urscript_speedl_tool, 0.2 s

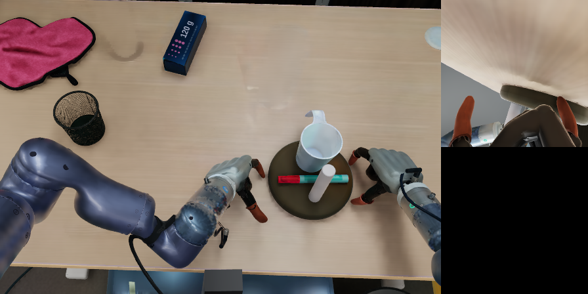R 285 850 348, -61 79 1, 9 6 99, 81, tips -9 83 134, -14 149 144, -21 86 87, -36 86 75, -51 88 65. L 86 835 311, 84 51 -21, 6 30 95, 101, tips 34 65 135, 46 154 136, 40 78 83, 51 81 67, 66 79 55. Camera 862, 0 89 45, 100 0 0

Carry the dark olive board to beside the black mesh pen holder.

speedl(in_tool([0.027, -0.008, 0.021, 0.03, 0.01, -0.03]), a=5) # right
rq_move(50) # right
set_thumb([0.000, 0.000, 0.000]) # right
set_index([0.000, 0.000, 0.000]) # right
set_middle([0.000, 0.000, 0.000]) # right
set_ring([0.000, 0.000, 0.000]) # right
set_little([0.000, 0.000, 0.000]) # right
speedl(in_tool([-0.021, -0.015, 0.029, 0.06, -0.04, -0.01]), a=5) # left
rq_move(13) # left
set_thumb([0.000, 0.000, 0.000]) # left
set_index([0.000, 0.000, 0.000]) # left
set_middle([0.000, 0.000, 0.000]) # left
set_ring([0.000, 0.000, 0.000]) # left
set_little([0.000, 0.000, 0.000]) # left
